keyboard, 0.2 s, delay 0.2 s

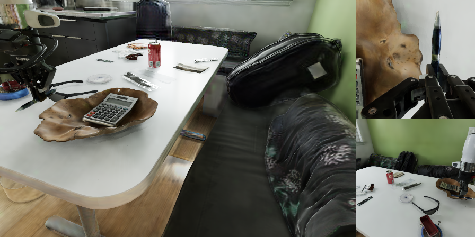R -362 243 507, 0 100 1, -98 -1 22, 12. Camera 328, 2 51 86, 100 -4 0

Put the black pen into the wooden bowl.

> d12 s4 q3 x12
